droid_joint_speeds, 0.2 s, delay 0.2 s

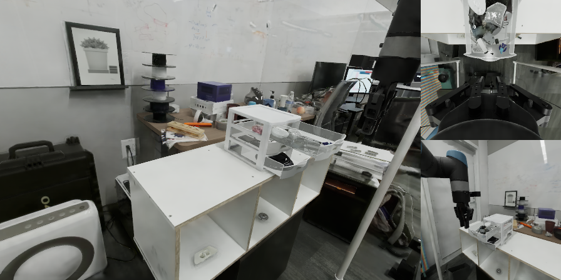R joints -211 -104 118 -104 -90 -33, 395 -82 520, 0 0 -100, 3 -100 0, 30. Camera 266 533 653, 71 -59 -39, -61 -79 8

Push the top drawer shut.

[0.03, 0.09, 0.06, -0.16, 0.00, 0.03, 0.64]
